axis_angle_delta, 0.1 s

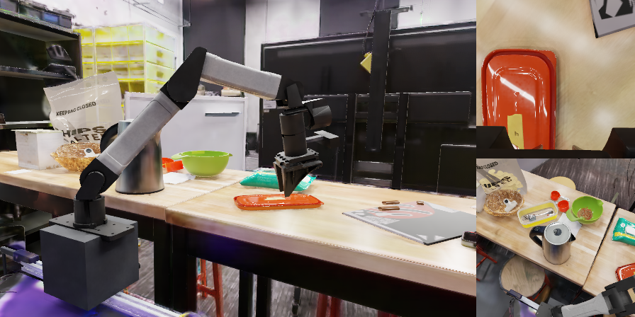R 316 -336 57, 22 -10 -97, -77 -63 -11, 36. Camera -469 -600 252, 88 45 -14, 46 -89 2

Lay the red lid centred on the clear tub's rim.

position: 0.0 0.1 -2.4; rotation: 0.94 0.28 -0.19 2.7; gripper: 3.6
